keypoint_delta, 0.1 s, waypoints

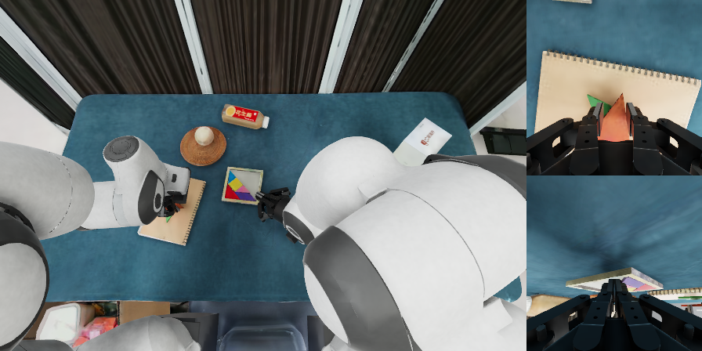R -13 839 303, -60 57 56, -68 0 -73, 1. L -268 817 275, 4 100 -1, -5 -1 -100, 26. Camera 867, -1 91 41, 100 1 0

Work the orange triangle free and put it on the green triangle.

R506522492503510491509510498 L500498497501501527498501475
